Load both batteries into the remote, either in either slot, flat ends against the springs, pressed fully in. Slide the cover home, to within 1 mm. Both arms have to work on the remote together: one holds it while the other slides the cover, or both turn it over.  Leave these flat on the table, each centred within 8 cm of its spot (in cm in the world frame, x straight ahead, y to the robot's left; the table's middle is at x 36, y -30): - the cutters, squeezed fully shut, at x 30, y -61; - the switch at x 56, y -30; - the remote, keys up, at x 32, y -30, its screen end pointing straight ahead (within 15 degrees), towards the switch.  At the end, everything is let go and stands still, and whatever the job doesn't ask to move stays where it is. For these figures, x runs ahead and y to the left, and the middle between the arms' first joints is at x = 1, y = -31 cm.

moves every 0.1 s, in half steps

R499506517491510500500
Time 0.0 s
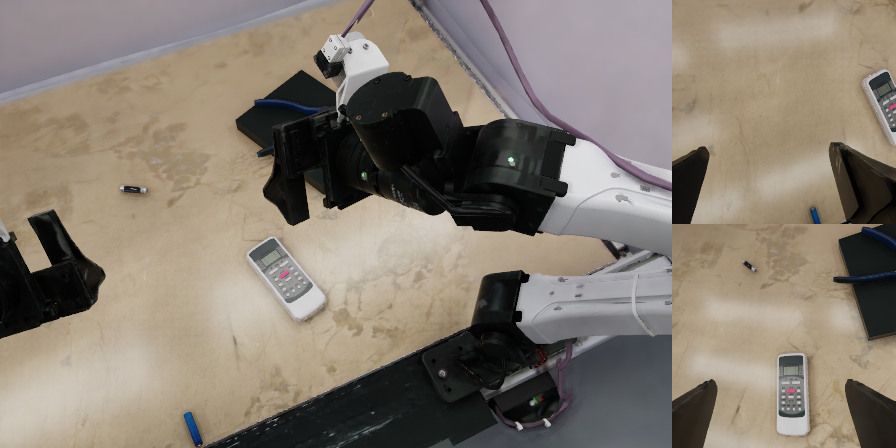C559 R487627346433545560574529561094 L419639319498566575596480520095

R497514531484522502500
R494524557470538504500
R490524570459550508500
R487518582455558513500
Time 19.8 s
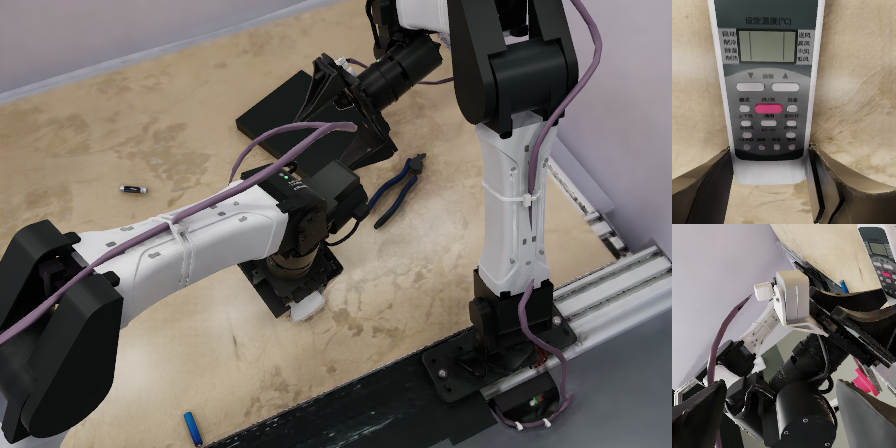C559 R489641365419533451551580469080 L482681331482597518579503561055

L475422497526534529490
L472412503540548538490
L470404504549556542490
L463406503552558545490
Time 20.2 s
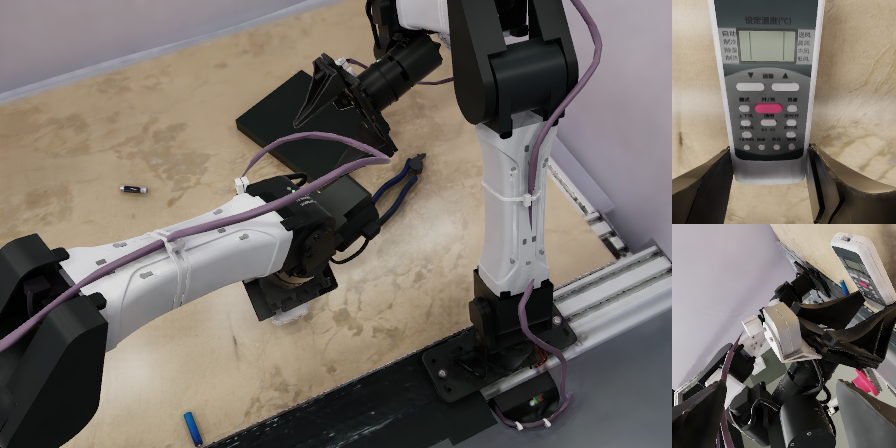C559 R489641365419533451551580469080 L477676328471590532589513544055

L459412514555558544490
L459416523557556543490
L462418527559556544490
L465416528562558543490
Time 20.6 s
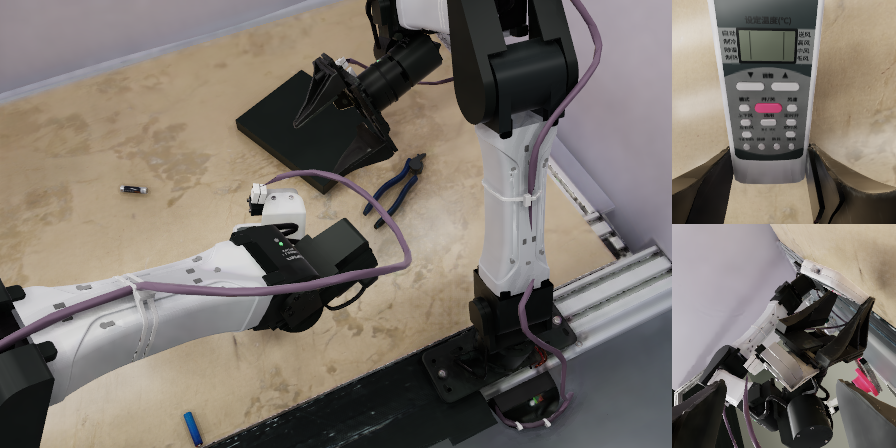C559 R489641365419533451551580469080 L469671326465575556594530519055

L472414529563558541490
R486496476500492500500 L474412530563558539490
R475494454500482500500 L479408532565556536490
R454492418500468500500 L482408531566556534490
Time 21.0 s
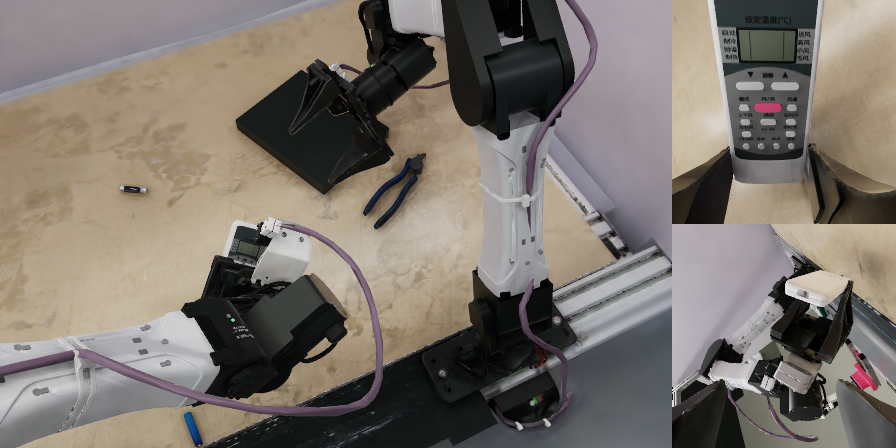C559 R487641361422533447553579470080 L461668325472555579587550496055

R439488396502458501500 L487406529566556534490
R441488397504458502500 L490404528567554532490
R449492409504462502500 L491400525568556530490
R464496438502474501500 L491400520566554525490
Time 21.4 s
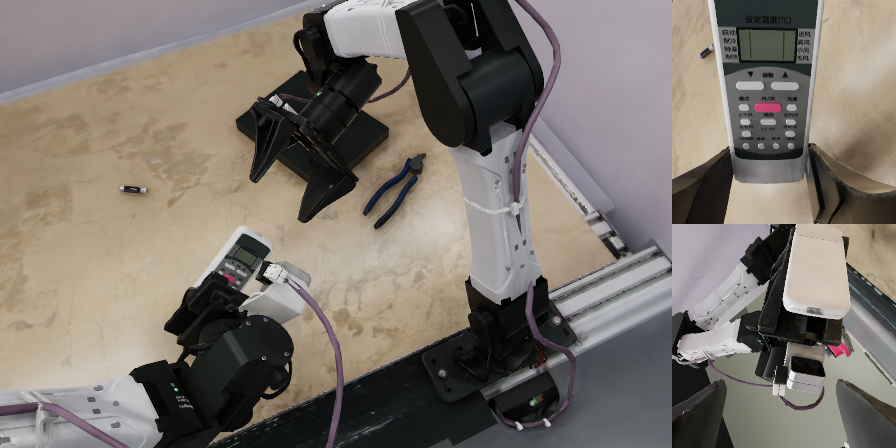C559 R477640344437533430558580484080 L455667325486537592571568484055

R472500459502482501500 L489398515563552522490
R483500484502492501500 L496398514558546513490
R490500498 L504400515550540505490
R493500506 L513406519542528495490
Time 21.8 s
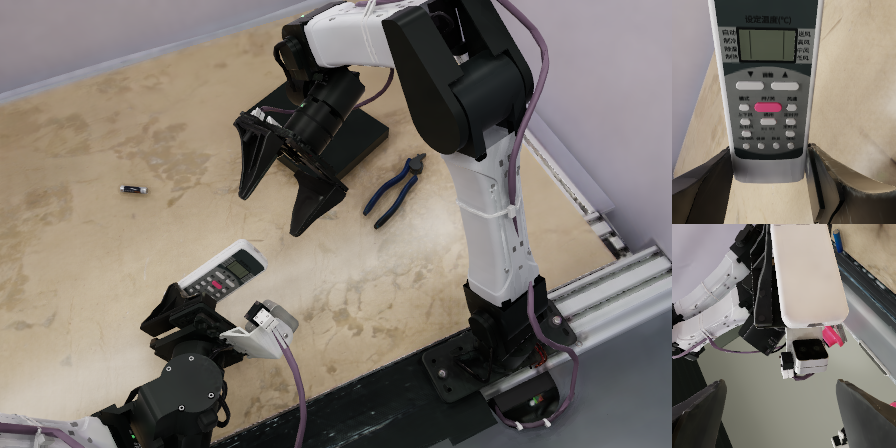C559 R476640340441533426560579487080 L451663325501522598555581481055

R495500506 L522418519533516486490
R495500506 L523434512525510483490
R495500506 L516452507519506482490
R495500506 L513462506514504482490
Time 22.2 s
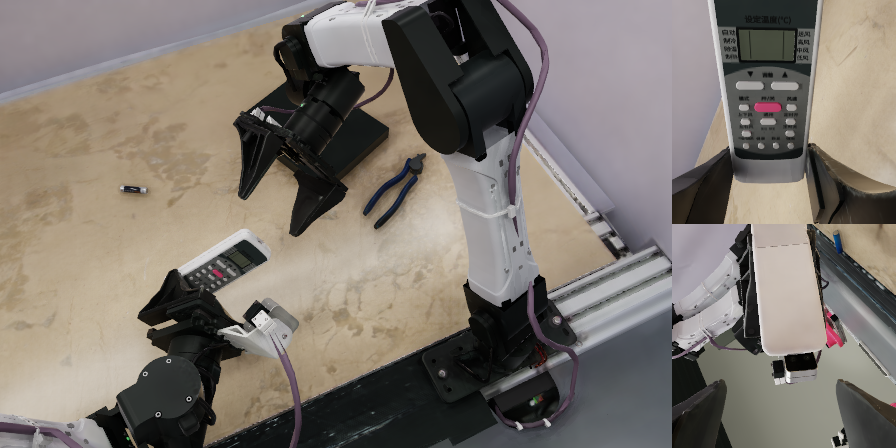C559 R476640340441533426560579487080 L452657327505514599555582485055

R495500506 L511468505512504483490
R496500505 L509474504508504486490
R498500505 L508478501508502488490
L504484502506502492490
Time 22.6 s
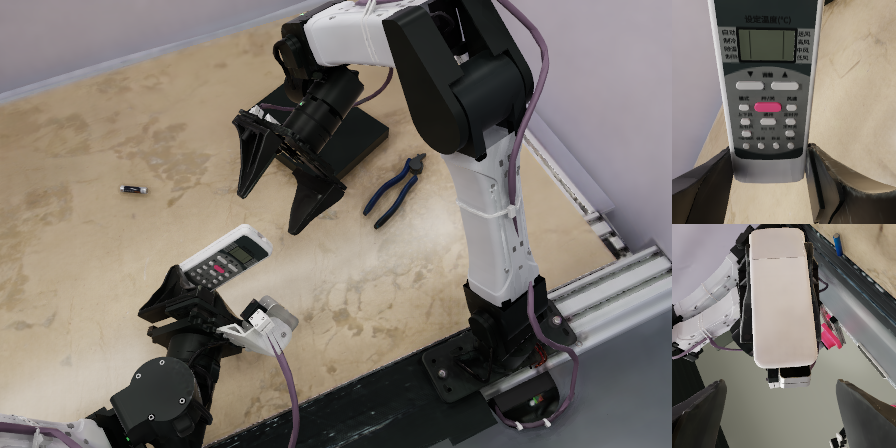C559 R475640341440533427559580488080 L453655327507511599558580487055

L502488501503500493490
L500492500
L500496500
hold
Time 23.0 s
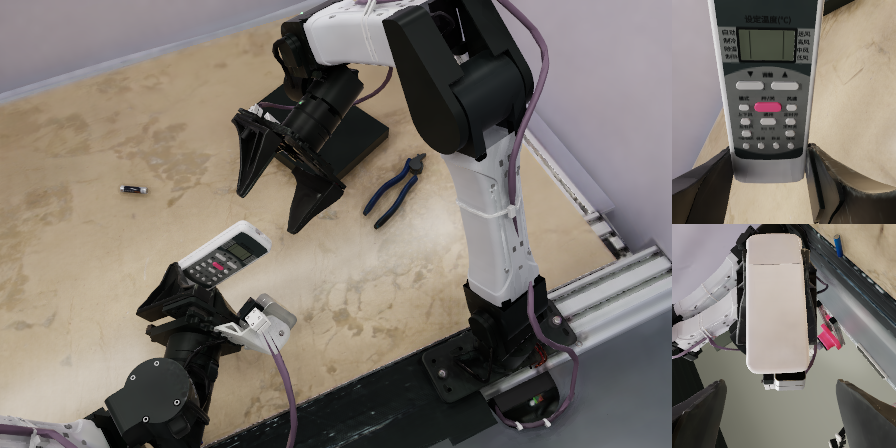C559 R475640341440533427559580488080 L454653327508509599560579488055

hold
hold
hold
hold
hold
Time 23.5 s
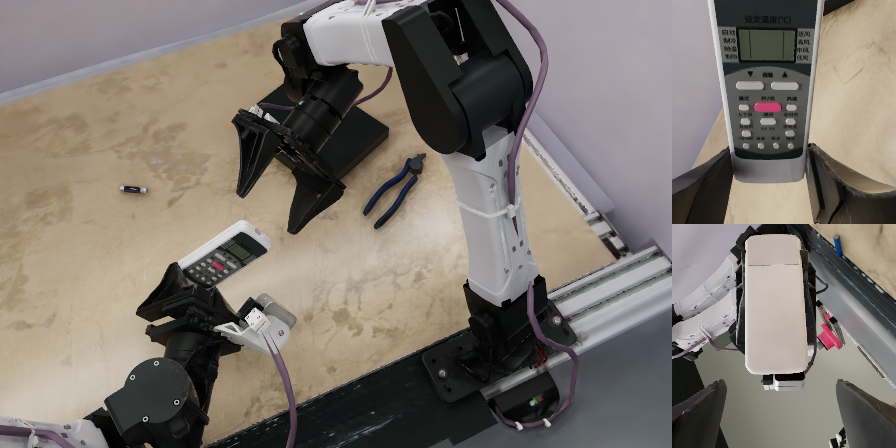C559 R475640341440533427559580488080 L454654327508509599560579488055

hold
hold
hold
hold
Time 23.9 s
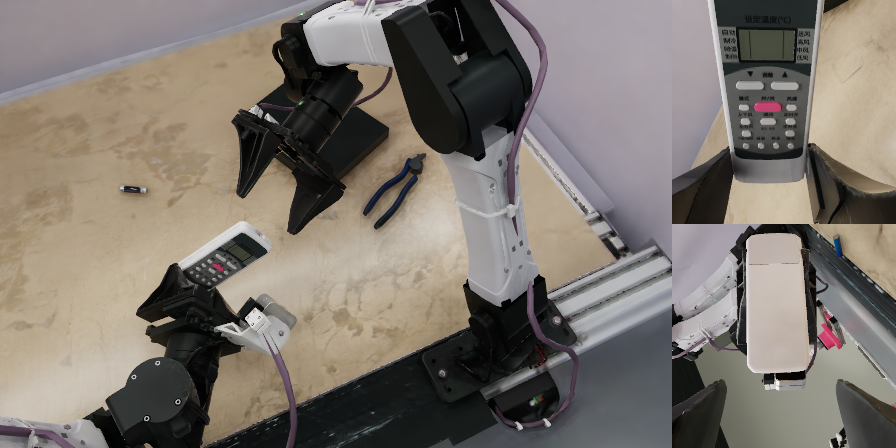C559 R475641341440533427559580488080 L453654327508510599560579487055

hold
R488504482500502500500
R480508471501502503500
R476510465
R475502463502504505500
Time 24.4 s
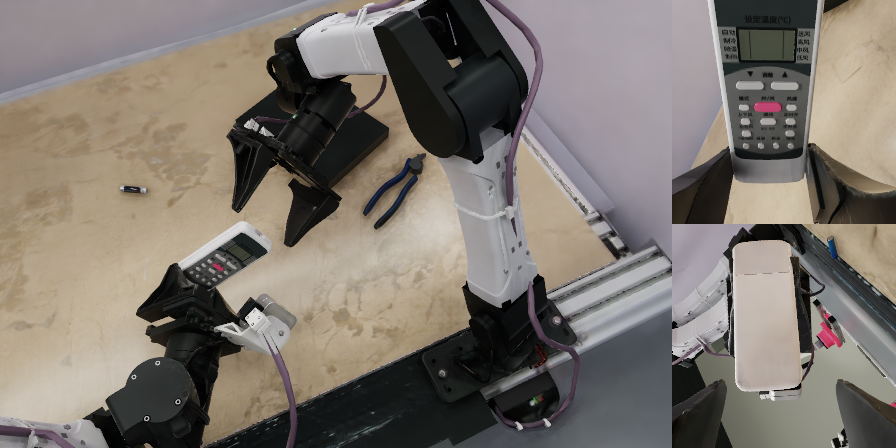C559 R473644337443534426561578488080 L454654327508510599560579487055

R476492471502508510500
R477486479504508511500
R480486482501508512500
R482486487501506512500
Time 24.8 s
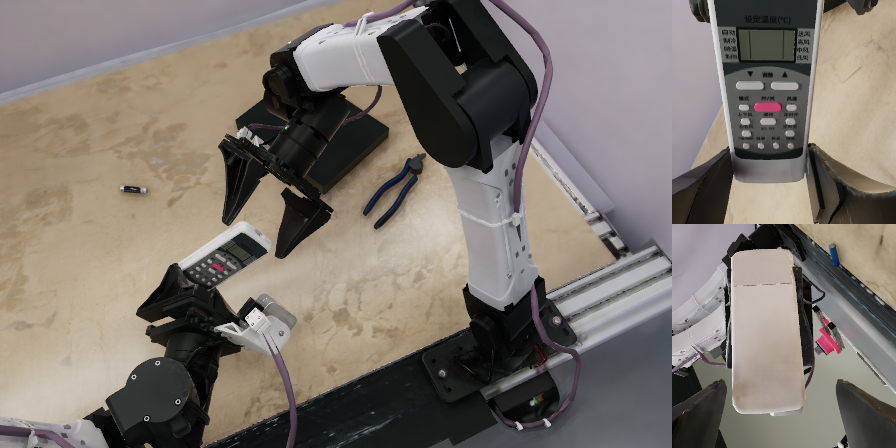C559 R471645334441535427561578489080 L454654327508510599560579487055

R485488485500506509500
R485486485500504509500
R485486480500504509500
R486484483500504511500
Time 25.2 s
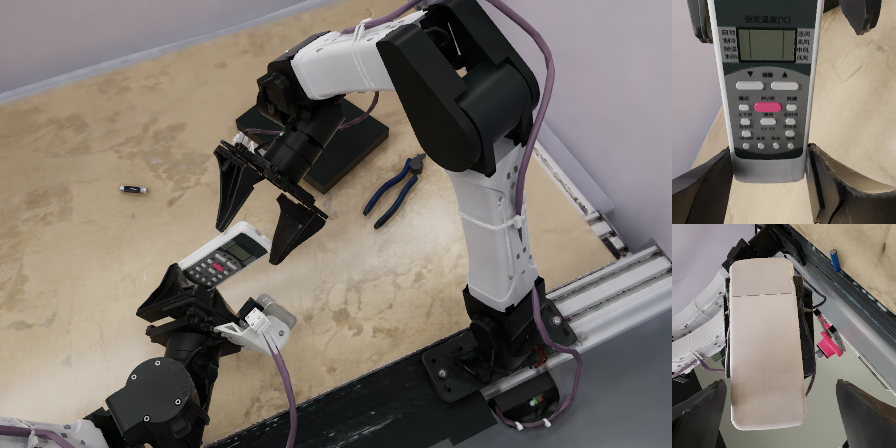C559 R469646333441536428561578488080 L453654327508510599560579487055

R490482487500504511500
R493480490500504511500
R496478494500502511500
R499478493500502511500
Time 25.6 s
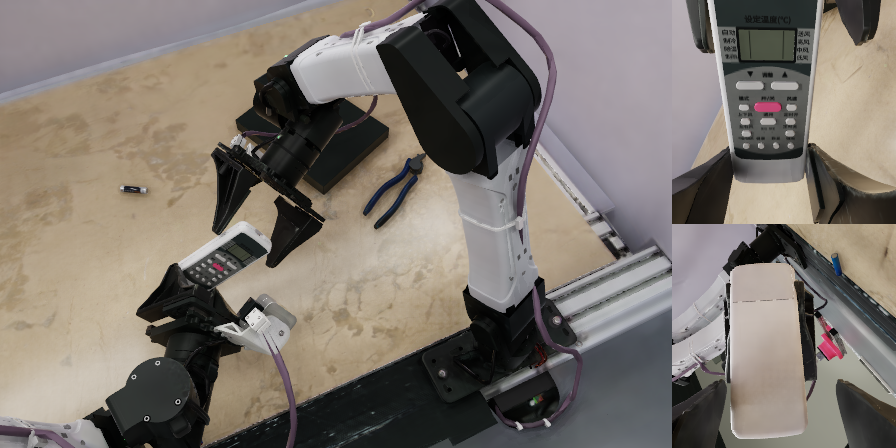C559 R468647333440535428561578488080 L453654327508510599560579487055

R500478491498502510500
R500480491499502508500
R499486493499502506500
R499494497
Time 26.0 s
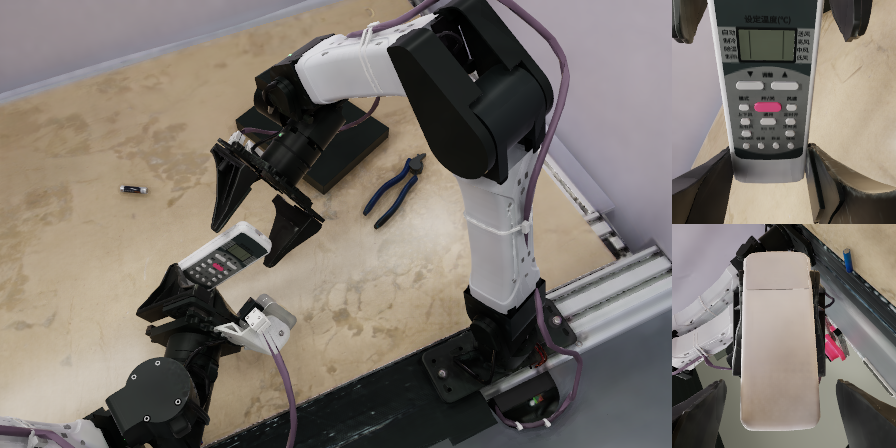C559 R468644331438533429557581487080 L453654327508510599560579487055

R498502499
R499504502
R499504502
R502504501
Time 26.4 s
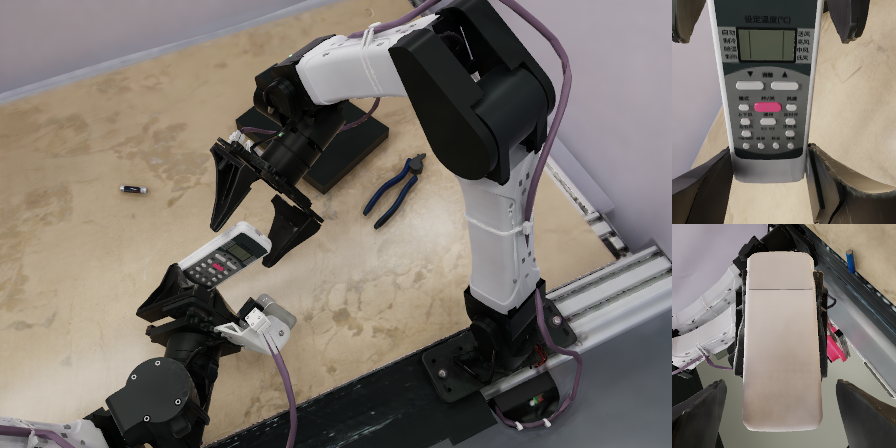C559 R468643331437532429557581487080 L454654327508510599560579488055

R502504501
R500504500
R500504500
R502504501
R500504500
R500504500
R500504500
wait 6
R502504501501498498460
R500504500501498498460
R500504500501498498460
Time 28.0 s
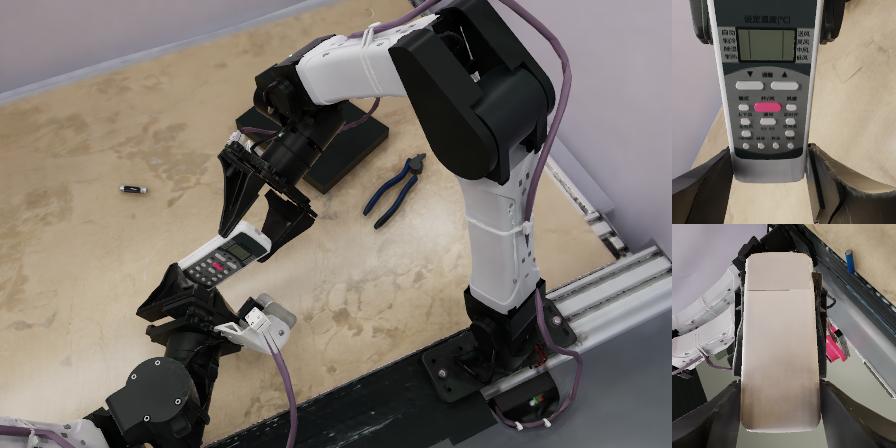C559 R468644331438532429557581487054 L454654327507510599560579488055

R500502500498500499460
R500502500498500499460
R500502500498500499460
hold
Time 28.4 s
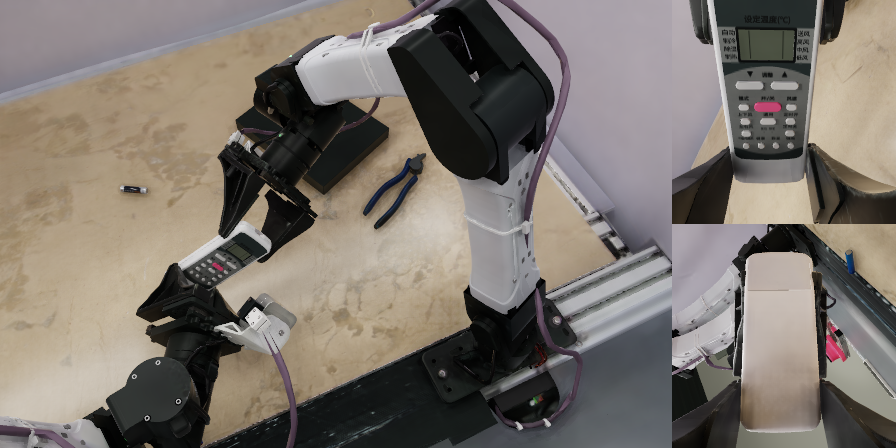C559 R468644331438532429557581487054 L453654327507510599560579488055

hold
hold
hold
hold
L502498501502500501522
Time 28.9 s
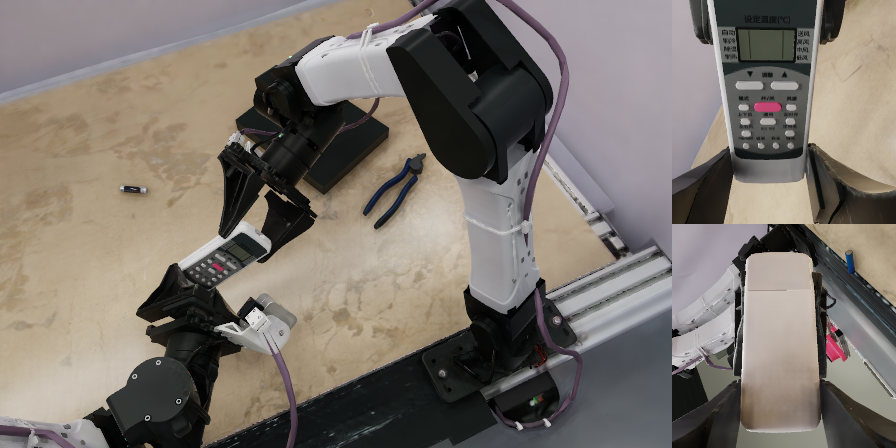C559 R468644331438532429557581487054 L453654327507510599560579487055

L502498501502500501522
L502498501502500501519
L499506497
R499494502 L497512497495500506500
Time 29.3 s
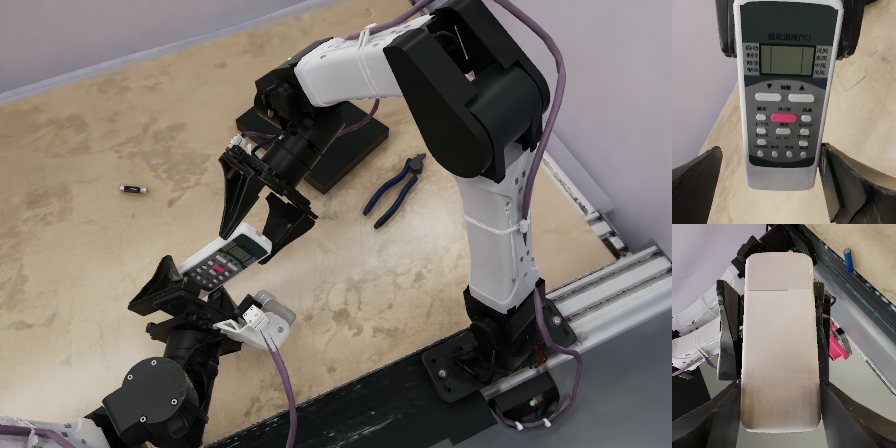C559 R468645331438532428558580486054 L454652328508507599562578490075

R499494502 L497514497495500506500
R499494502 L497514497495500506500
R499494502 L494510473496500505500
R499494502 L494506449496500505500
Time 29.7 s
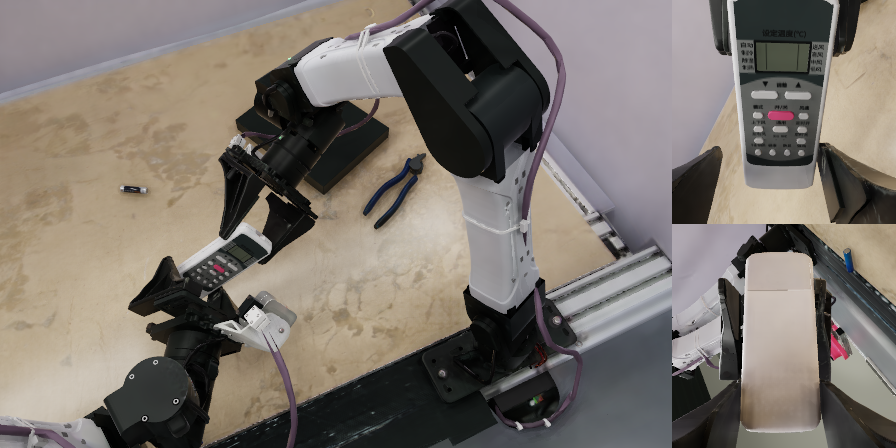C559 R468645331438532428558580486054 L454652327508508599561578489075

R499494502 L490502430
R499496502 L485502416
R495502506518498504490 L462502437492484494500
R491510511532498506490 L446504458484472486500
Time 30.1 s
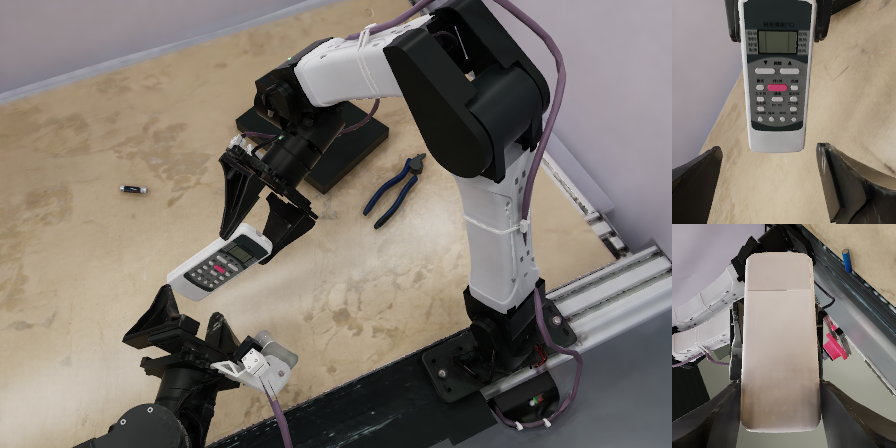C559 R468645331439534429559580487054 L455649316510508599563577487075

R485520519554496511490 L422504478475456473500
R478524525573496518490 L410506486468446464500
R474532530583496520490 L405512497463440459500
R473542532588496520490 L398528503459436460500
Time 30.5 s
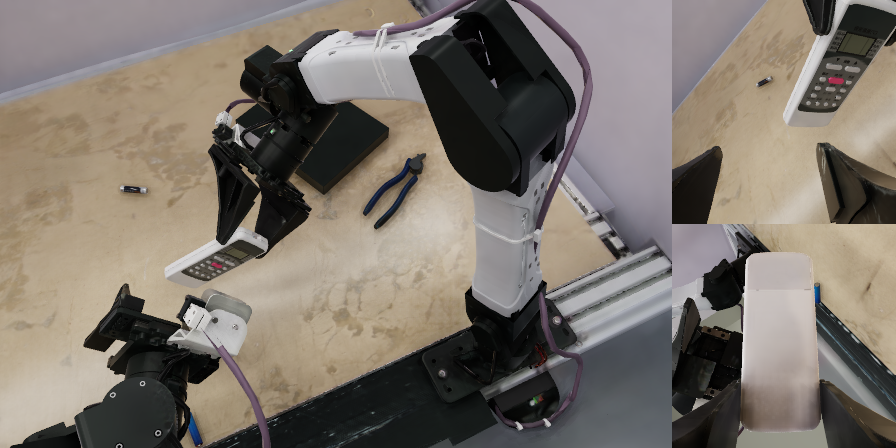C559 R466647333438550439553583514054 L446643317492517598581559496075

R474554534587498517490 L395548510454436462500
R472558538589498516490 L395554514452436461500
R473558541591498517490 L410558519452440455490
R471552546596496521490 L427560522453444453490
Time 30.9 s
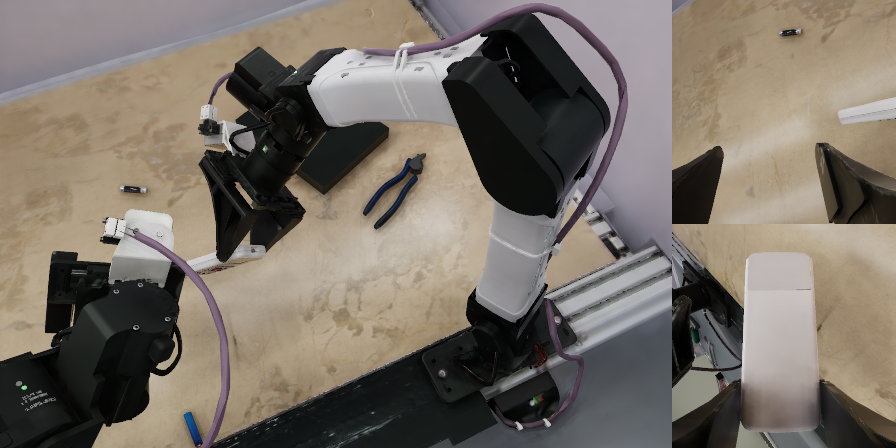C559 R464655335438567459549574545054 L431645323467538586590540516070

R469548550599496524490 L446566528454446451482
R467546553600496527490 L457566533456446447489
R465544554601496528490 L470564537459444444483
R463538558601498528490 L478564539460444443489
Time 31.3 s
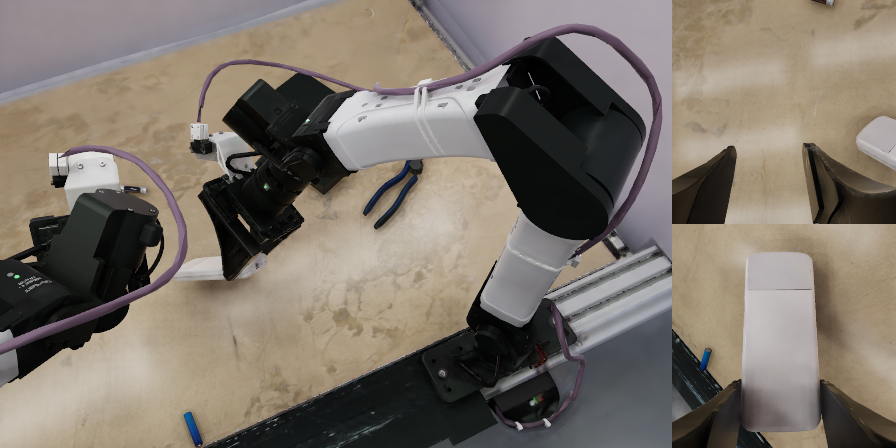C559 R464665336436575483542553574054 L423651332458562566590522537051

R460532559602498531490 L492564538460444443483
R460524561604498531490 L501564538460442443489
R462514560597500533490 L513566534460442443483
R468510558588502529490 L522566530459440444489
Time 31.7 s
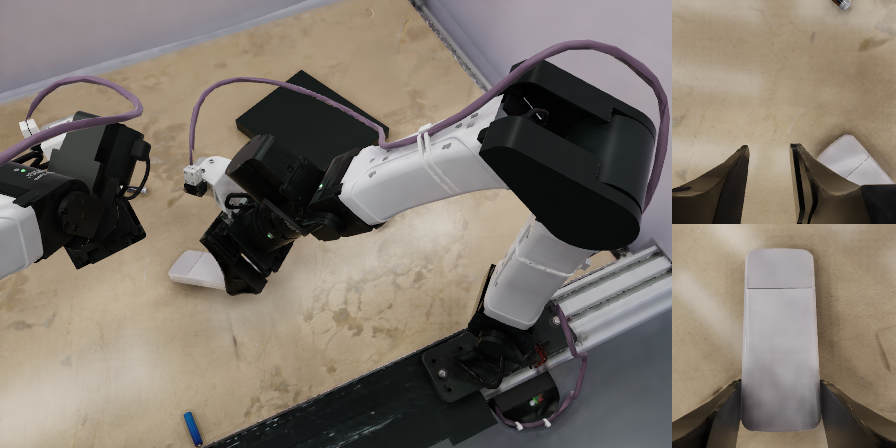C559 R462673338430571507532523592054 L422659344462581544581506558031

R473500556572506526490 L531566523459440444486
R475492550559508524490 L540564518457438445492
R474494543543508521490 L548562511457436445495
R477502536529506518490 L555560505455436445500
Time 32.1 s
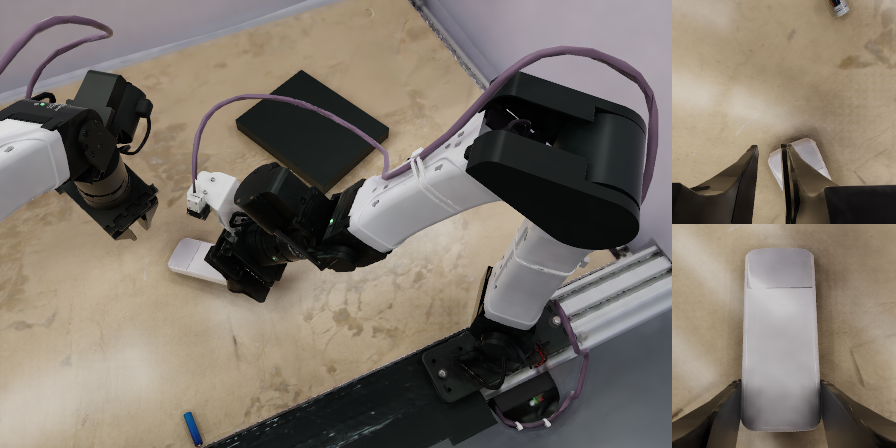C559 R461675341426564521531504595054 L427667353477595523562496578021

R480510530521506516490 L553554493457440450500
R485514524516504514490 L552546486459446455500
R487516520514504513490 L542534479465456465500
R491522520513504510490 L534524478468464473500
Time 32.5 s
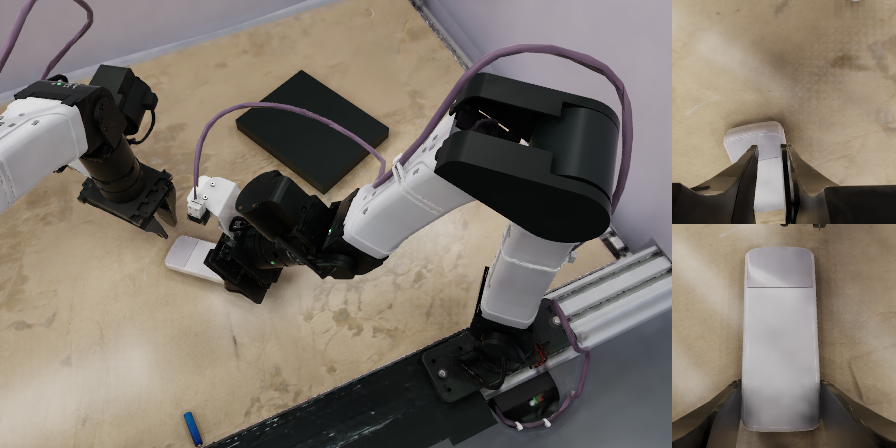C559 R459678343424561523531502595054 L434673356495600507543496590021

R494518517511504509490 L520516474475476482500
R500514515510506507490 L509512475480484491500
R505510513507506503490 L502512472482490496500
R506510511508506501490 L496512474485492500500
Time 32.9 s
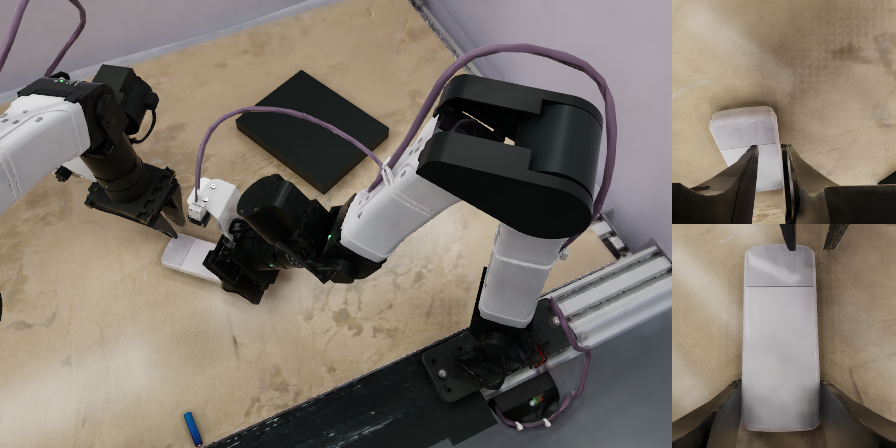C559 R458679343423559524531501595054 L437673356500600504537496593021

R506510511508506501490 L495512476485492500500
R506510511508506501490 L495512478487494501500
R506508511506504501490 L494512480488494501500
R507508510 L496510485491496500500
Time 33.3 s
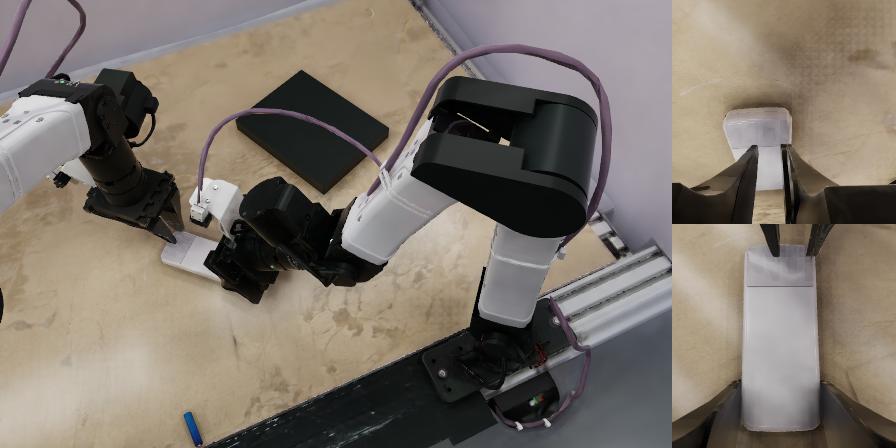C559 R457679344422557526532500595054 L436674354500600500535500594021

R506508505 L498506490
R505508502 L498504495
R506508501
R505508502
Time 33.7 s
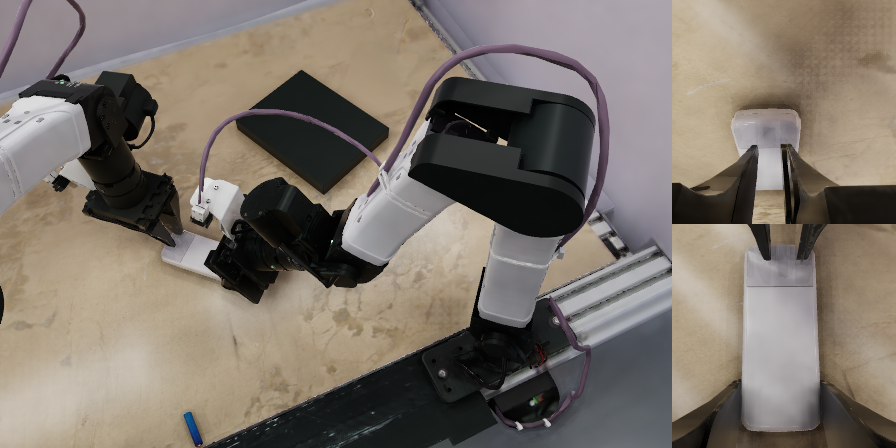C559 R457679344422556527532499595054 L436674353500600498534502594021

R506508501
R506508501
R505508498 L501508498
R505506498 L502518495
R505506498 L501528492
R506506501 L502538490
R506506501 L500536491
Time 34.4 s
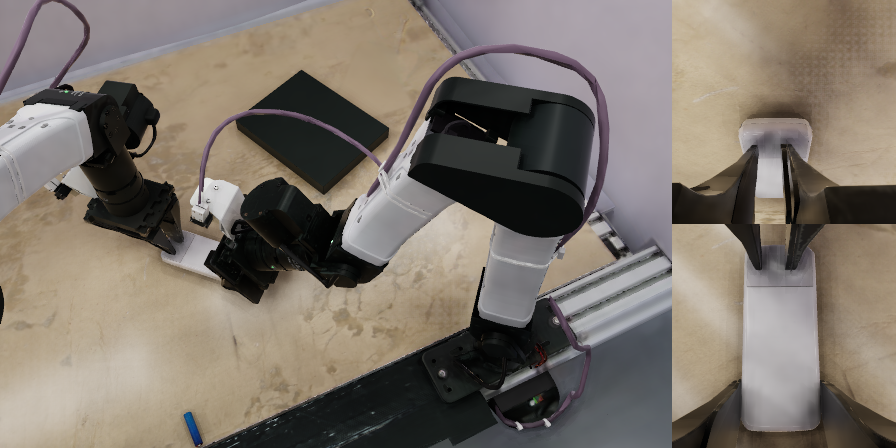C559 R457679344422556527532499595054 L436677351500600496534504594021

R504506500 L497534492
R505506498 L494534493
R505506498 L494540489
R505508498 L494538489
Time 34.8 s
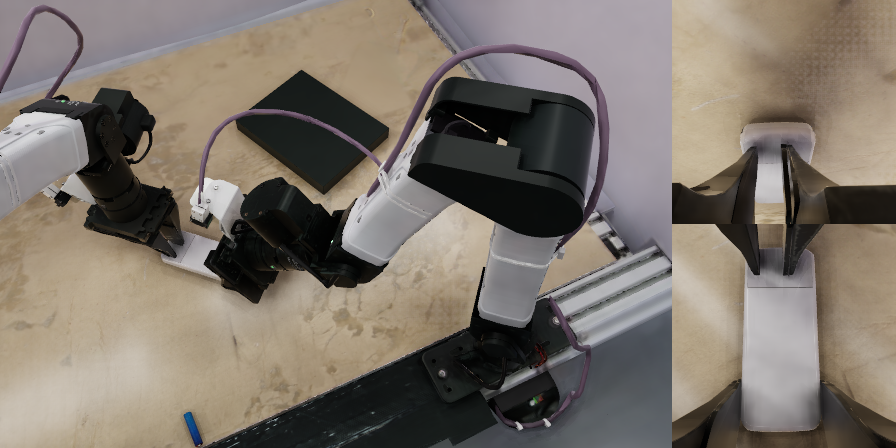C559 R457679344421556527532499595054 L435679351503600498532501595021

R504508500 L494540489499502506500
R507508499 L492540488497504507500
R507506499 L493542486497504507500
R505508498 L485544489497504507500
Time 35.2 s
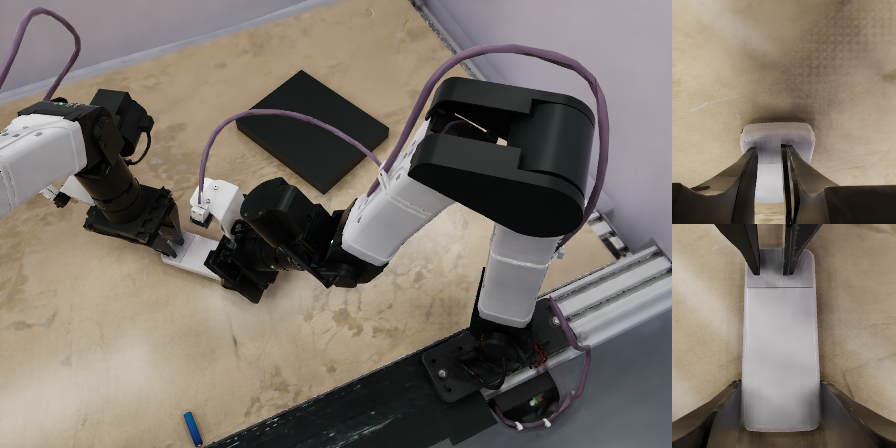C559 R457679344421556527532499595054 L435679351503600499532500595021

R505508498 L476544494497504507500
R505508498 L470546498497504507500
R505508498 L463548499498504510500
R505508498 L455550502498502510500
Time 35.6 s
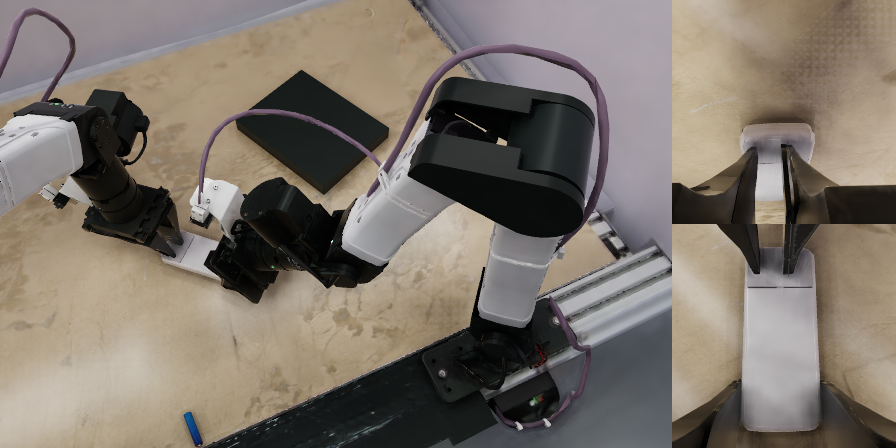C559 R457679344421556527532499595054 L435679351506600499533499595021

R507508499 L448554503497502512500
R506508501 L443556505498502514500
R507508499 L439556508497502516500
R505508498 L434560510498504519500
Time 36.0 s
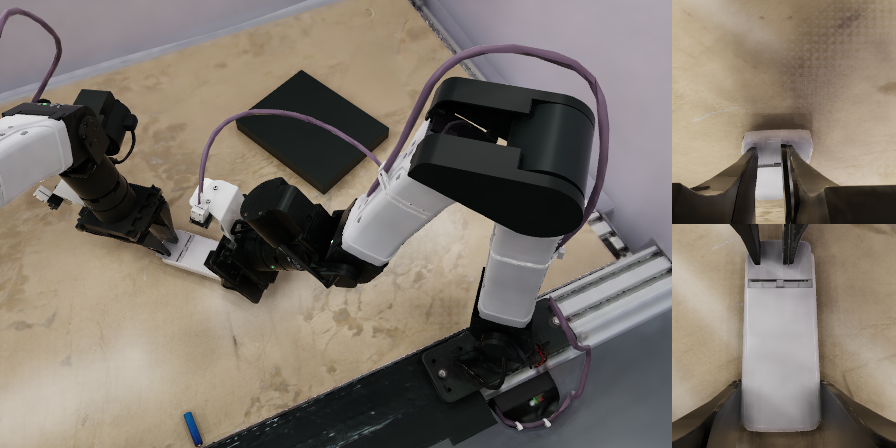C559 R457679344421556527532498595054 L433679352510600498532498595021

R505508498 L434560510497504521500
R505508498 L437552513497504521500
R505508498 L441542515498502523500
R505508498 L446534517498502523500
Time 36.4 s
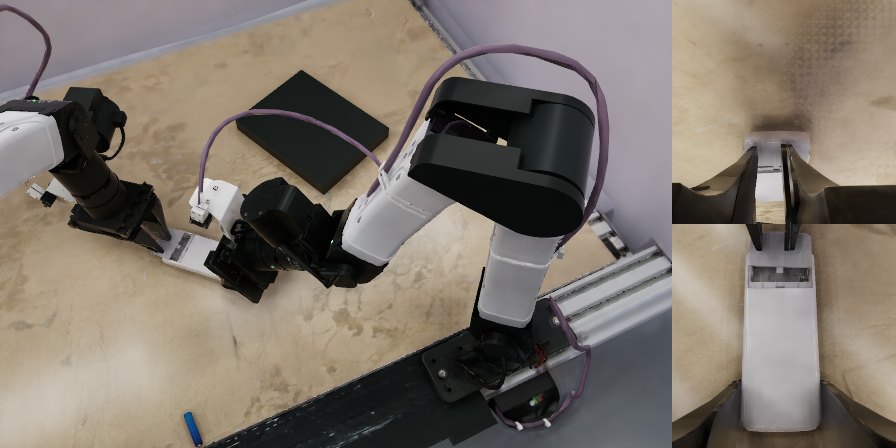C559 R457679344421555527531498595054 L430679353510599498532499595021

R505508498 L452526518498502523500
R505508498 L464516517500504520500
R505508498 L479502513501506513500
R505508498 L490492508500506509500
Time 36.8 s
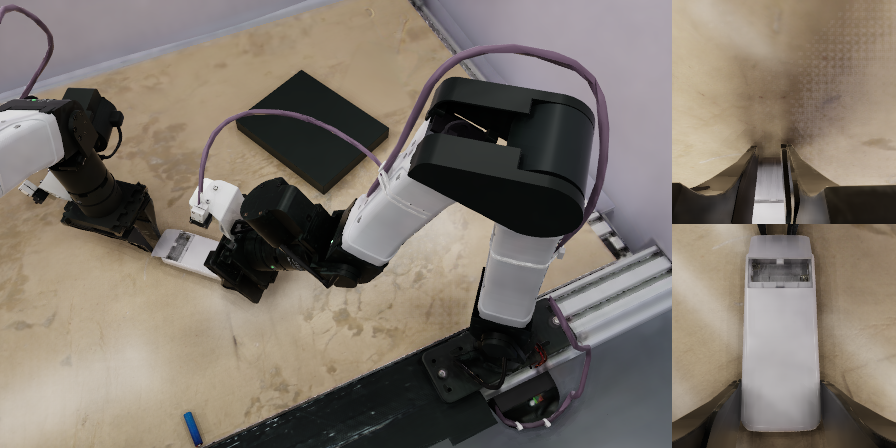C559 R457679344421555527531498595054 L425682356503600497531502595021

R505508498 L492490507501506507500
R505508498 L494498504502506505500
R505508498 L493504497500506504500
R505506498 L500500500500500500500
R505506498
R505506498
R503504499
R503504499
R503504499
R503504499
R503504499
R503504499
R503504499
R503504499
R503504499
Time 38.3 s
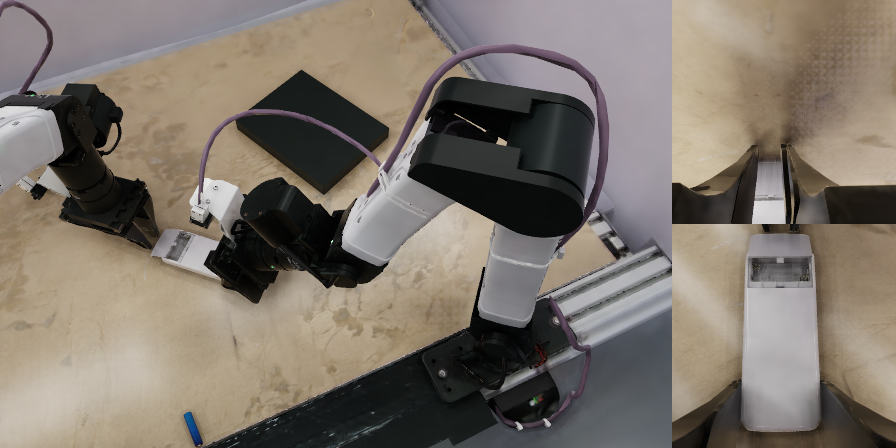C559 R457679344421556527532498595054 L425682356502600497531502595021

R503504499 L500500500500500500540
R503504499 L500500500500500500540
R503504499 L500500500500500500535
R503504499 L500500500500500500508
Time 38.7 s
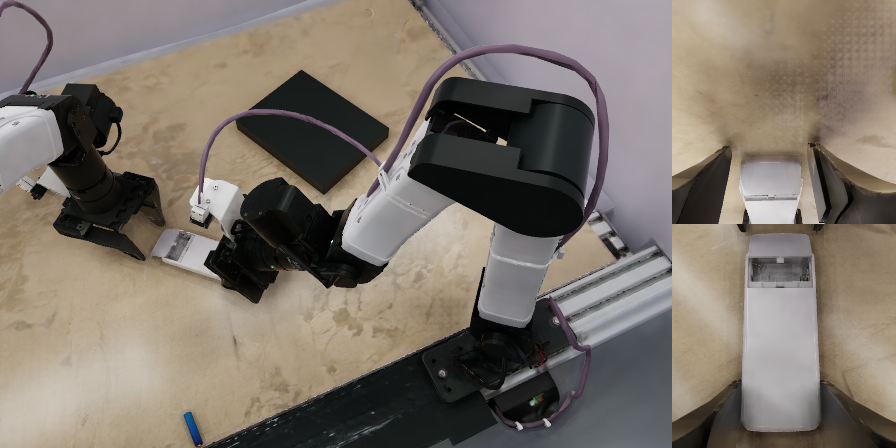C559 R457679344421556527532498595054 L425682356502600497531502595063

R503504499 L500500500500500500505
R503504499
R503504499
R503504499
R503504499 L511498496499502502500
R503504499 L520498494501504503500
R503504499 L529496489501504503500
R503504499 L534496487502506505500
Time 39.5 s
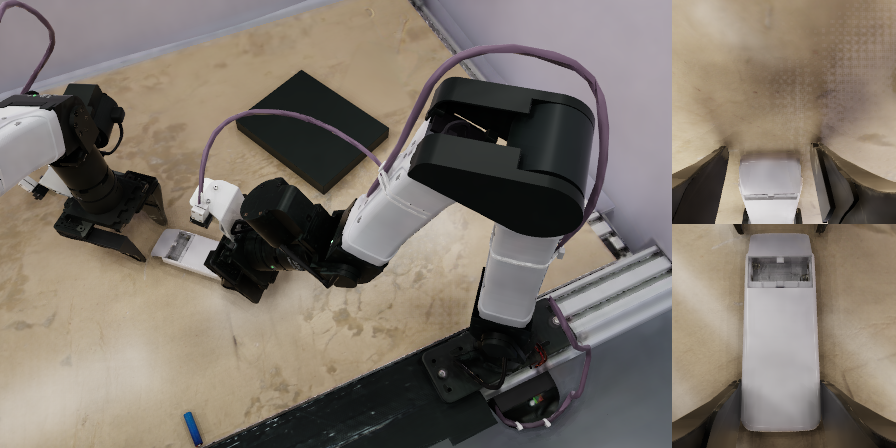C559 R457679344422556527532498595054 L426682356502600497532502595065

R503504499 L530496487502504505500
R503504499 L519494491
R503504499 L507490499
L502490501
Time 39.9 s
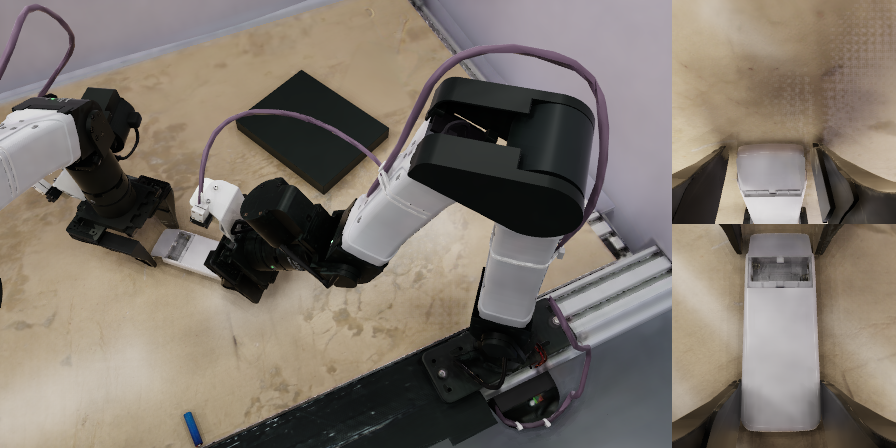C559 R457679344422556527532498595054 L429683354501600496533504594065

R503504499 L502490501
R503504499 L502490501
R503504499 L500490500
R503504499 L497490501
L497490501
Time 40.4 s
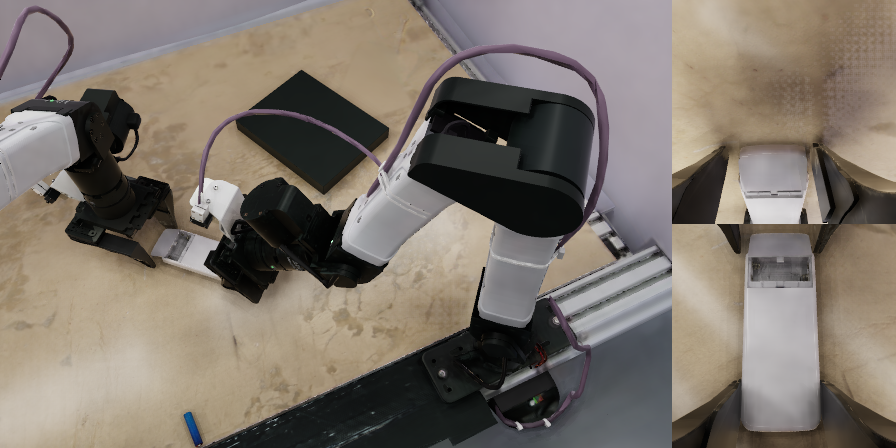C559 R457679344422556527532498595054 L429683354500600497533503594066

R503504499 L501490503
R503504499 L503490503
R503504499 L505492504
R503504499 L505492502
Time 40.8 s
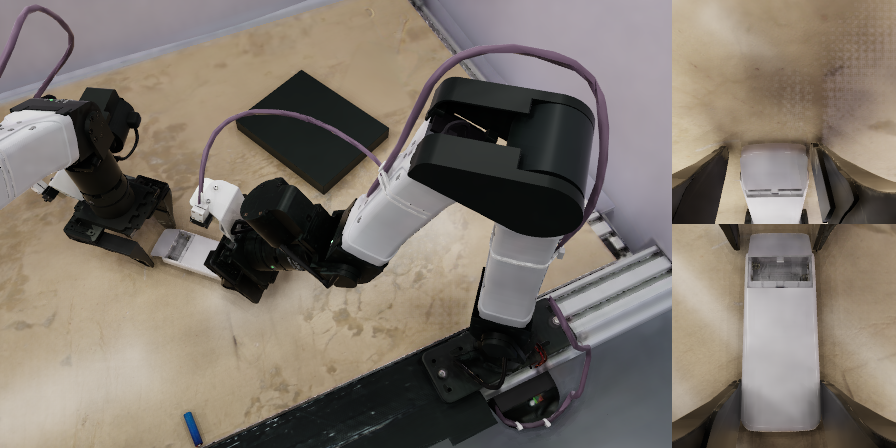C559 R457679344422556527532498595054 L428682354499600497533503594066

R503504499 L504494502
L504496502
R503504499 L504498502
hold
R503504499
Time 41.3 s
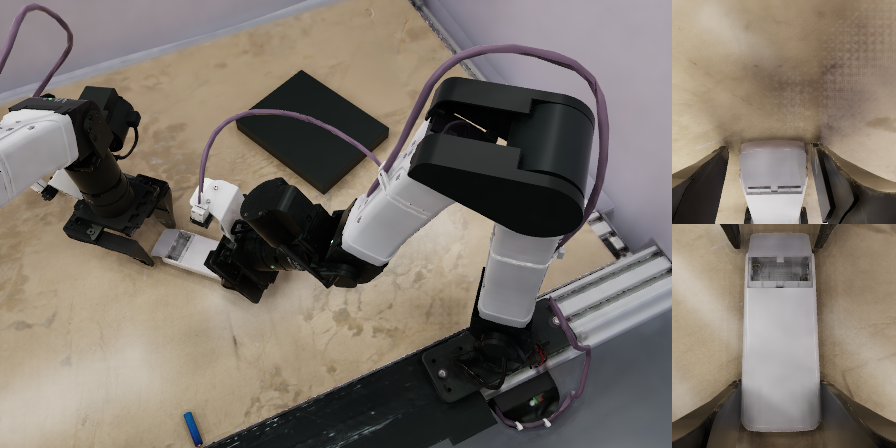C559 R457679344422556527532498595054 L429682354499600498533502594066

R503504499 L502500501499502497474
R503504499 L502500501499502497474
L502500501499502497481
R503502499 L501500498498502499495
